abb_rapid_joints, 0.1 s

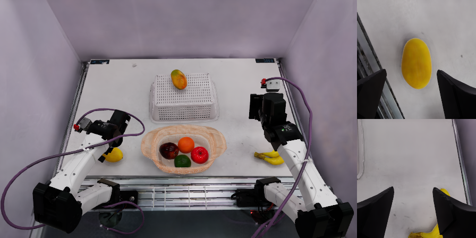R joints 10 54 48 -25 19 1, 305 -305 217, 86 -18 -47, -11 -98 16, 60. L joints -18 63 49 -71 -44 -82, 188 342 128, 28 64 -71, 91 -40 0, 80. Camera -172 19 959, 50 1 -86, -1 -100 -2
T_ROB_R: MoveAbsJ [10.0,53.8,48.2,-24.6,18.9,0.8], vmax, fine, tool0;
T_ROB_R: g_MoveTo 59.5;
T_ROB_L: MoveAbsJ [-18.1,62.7,48.5,-70.7,-44.4,-82.1], vmax, fine, tool0;
T_ROB_L: g_MoveTo 79.7;

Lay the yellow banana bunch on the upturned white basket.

T_ROB_R: MoveAbsJ [2.5,49.3,43.2,-25.9,14.8,-3.9], vmax, fine, tool0;
T_ROB_R: g_MoveTo 59.2;
T_ROB_L: g_MoveTo 79.9;
